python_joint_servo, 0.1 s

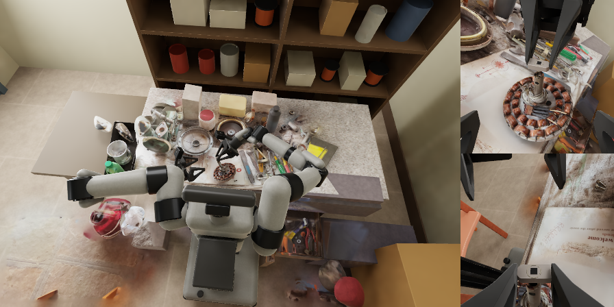R joints -44 36 -58 -100 30 26 -71, 345 49 133, -49 69 -53, 87 30 -40, 25. L joints -12 100 -62 -133 64 -28 -30, 296 135 138, 44 -86 -24, -74 -50 45, 89. Camera -199 -32 1178, 48 2 -88, 7 -100 2
right.servo_j([-0.771, 0.627, -1.016, -1.752, 0.526, 0.461, -1.240])
right.gripper.move(0.025)
left.servo_j([-0.208, 1.748, -1.084, -2.316, 1.113, -0.487, -0.524])
left.gripper.move(0.089)

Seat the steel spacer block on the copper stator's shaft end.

right.servo_j([-0.766, 0.631, -1.019, -1.756, 0.522, 0.451, -1.239])
right.gripper.move(0.000)
